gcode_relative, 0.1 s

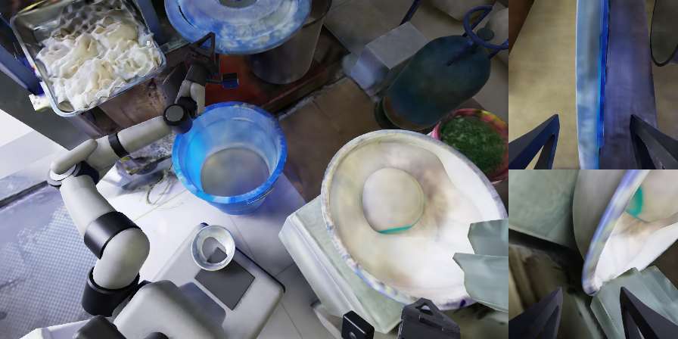R 300 -332 850, 66 -17 -73, 70 48 52, 48. L 607 370 757, 96 25 12, 12 4 -99, 59. Camera 216 -51 1324, 26 19 -95, 58 -81 0

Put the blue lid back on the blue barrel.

T1 G91 G1 X0.0 Y0.0 Z0.0 A0.0 B0.0 C0.0 S50.3
T2 G91 G1 X3.2 Y0.0 Z-2.3 A0.1 B0.2 C-0.1 S59.6
